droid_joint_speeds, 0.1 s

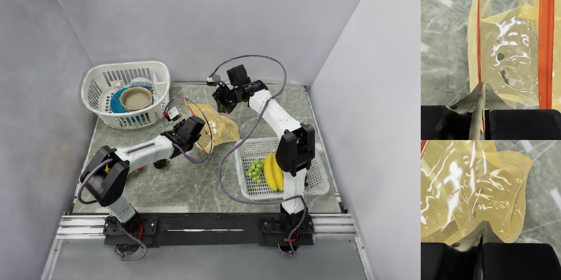R joints 25 117 110 -45 -21 -25, 440 -44 189, 36 57 -74, 85 -53 0, 0. L joints -42 94 61 -15 -35 -67, 359 73 126, 79 5 -62, 40 -80 45, 5. Camera -174 12 962, 51 -2 -86, -1 -100 1

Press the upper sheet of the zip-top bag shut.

[0.00, 0.00, 0.00, 0.00, 0.00, 0.00, 1.00, -0.01, -0.01, -0.03, 0.05, -0.01, 0.00, 0.67]
